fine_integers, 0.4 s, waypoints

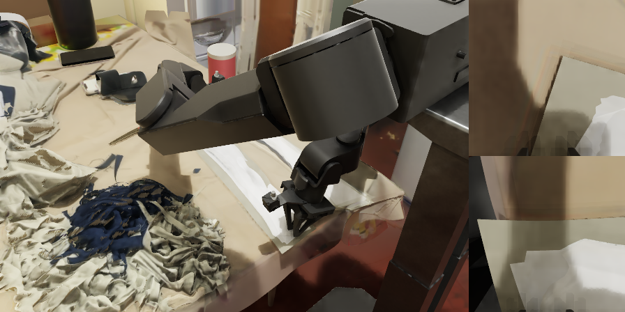R 127 81 19, 5 25 -97, 98 -19 0, 18. L 536 16 26, 6 -27 -96, -99 -14 -2, 19. Camera -284 582 735, 60 -49 -63, -64 -77 0
12689,8094,1858,-22865,-18804,-2939,1848,53638,1574,2587,22307,-19388,3295,1877

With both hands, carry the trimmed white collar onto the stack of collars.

12748,8170,1834,-22849,-18785,-3000,1928,52927,1420,1464,22213,-19472,3029,1838
